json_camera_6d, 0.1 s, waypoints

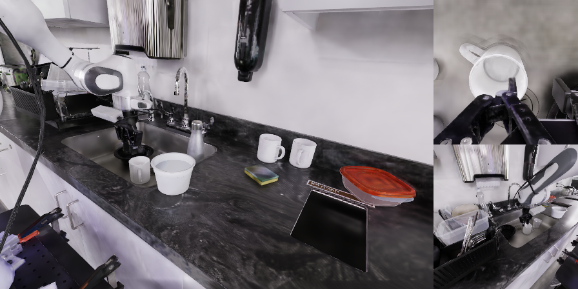R -342 22 837, -6 93 36, -83 -25 50, 46. Camera 490, 8 -92 -38
{"arm": {"position": [-0.342, 0.022, 0.837], "rotation": [-0.558, 0.265, -0.787, -0.828, -0.251, 0.502], "gripper": 0.046}}

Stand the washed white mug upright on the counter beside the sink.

{"arm": {"position": [-0.339, 0.058, 0.856], "rotation": [-0.557, 0.281, -0.782, -0.829, -0.248, 0.502], "gripper": 0.046}}
